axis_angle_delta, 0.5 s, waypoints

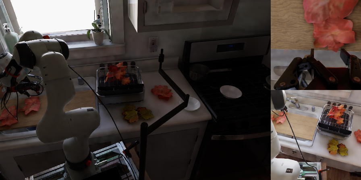R 630 158 56, 9 -22 -97, 32 93 -18, 65. Camera -635 10 936, 71 -35 -61, -44 -90 1

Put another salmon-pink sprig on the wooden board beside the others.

position: -3.5 -3.2 8.5; rotation: 0.07 -0.09 -0.99 5.6; gripper: 7.4
